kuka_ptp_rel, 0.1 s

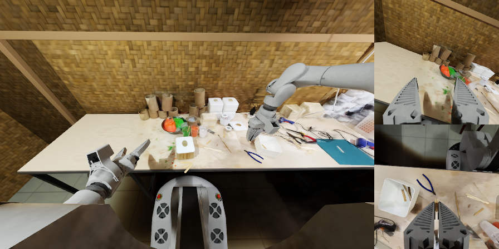R joints 31 -63 -116 -80 -48 71 33, 341 -388 120, 2 0 -100, -8 100 0, 9. L joints 141 -18 -10 -166 -17 32 -10, 211 265 221, 92 1 -39, 15 -94 32, 119. Base. Camera -107 22 637, 75 -1 -66, 0 -100 1

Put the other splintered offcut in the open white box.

R: PTP_REL {A1 -0.95, A2 -0.43, A3 1.62, A4 2.00, A5 -11.55, A6 2.06, A7 -10.90}
R: GRIP(9.2)
L: GRIP(118.9)
